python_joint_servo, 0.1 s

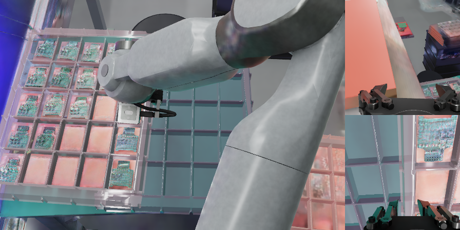R joints 54 68 -113 105 -10 -4 -44, 516 -105 57, 39 -4 -92, 10 100 0, 37. L joints 35 75 -7 -115 -135 26 33, 416 321 545, 77 -25 -59, -29 -96 2, 89. Camera 7 -195 902, 48 3 -87, 0 -100 -3
right.servo_j([0.944, 1.191, -1.974, 1.839, -0.177, -0.070, -0.763])
right.gripper.move(0.037)
left.servo_j([0.605, 1.302, -0.131, -2.008, -2.363, 0.449, 0.585])
left.gripper.move(0.089)

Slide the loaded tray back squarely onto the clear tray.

right.servo_j([0.944, 1.191, -1.977, 1.839, -0.184, -0.066, -0.757])
right.gripper.move(0.000)
